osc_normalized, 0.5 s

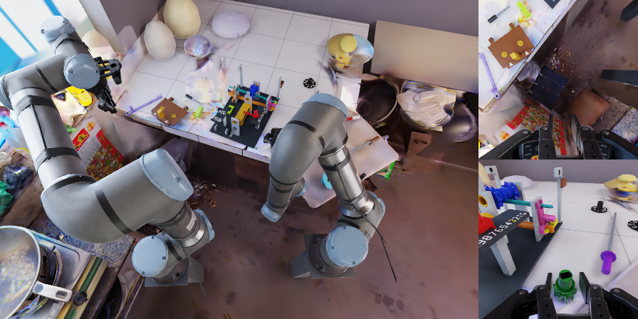R 549 -175 47, 86 -12 -50, -14 -99 0, 41. L 490 459 350, 0 0 -100, -97 -26 0, 28. Camera -122 18 1068, 47 0 -89, -4 -100 -2

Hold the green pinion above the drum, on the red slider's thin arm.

[0.008, -0.001, -0.003, 0.003, 0.000, -0.002, 0.97, 0.000, 0.000, 0.000, 0.000, 0.000, 0.000, 0.38]
